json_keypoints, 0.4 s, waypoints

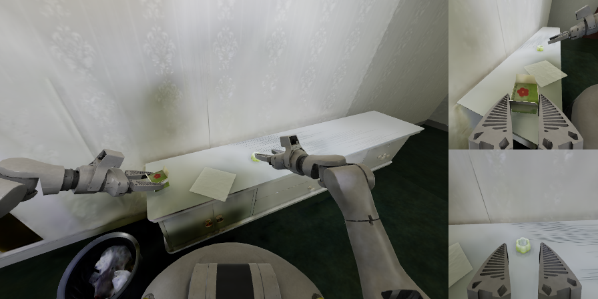R 651 -167 518, 83 31 -47, 35 -94 0, 81. L 483 291 517, 55 -58 -60, -73 -69 0, 69. Base. Camera 41 26 989, 81 0 -59, 0 -100 0
{"right": {"points": [551.9, -203.8, 574.4, 633.6, -119.6, 518.1, 668.8, -213.9, 518.2]}, "left": {"points": [417.2, 360.3, 589.2, 450.4, 260.0, 516.9, 515.1, 321.3, 516.5]}, "base": [0.0, 0.0, 0.000]}

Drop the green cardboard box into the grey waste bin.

{"right": {"points": [551.9, -203.8, 574.4, 633.4, -119.1, 518.1, 669.0, -214.3, 518.2]}, "left": {"points": [316.6, 443.8, 575.2, 351.2, 348.8, 497.2, 411.8, 411.5, 496.6]}, "base": [0.0, 0.0, 0.001]}
